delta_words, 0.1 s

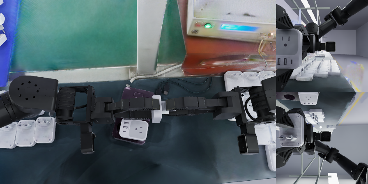R 80 567 151, -100 1 -3, -1 -100 0, 45. L 55 586 152, 100 0 4, 0 100 -1, 82. Camera 757, 0 95 32, 100 0 0

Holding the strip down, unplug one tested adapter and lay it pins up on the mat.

R left 2 up 6 away 1 tipaway 0 open 1 L right 3 up 6 away 1 tipaway 0 close 41
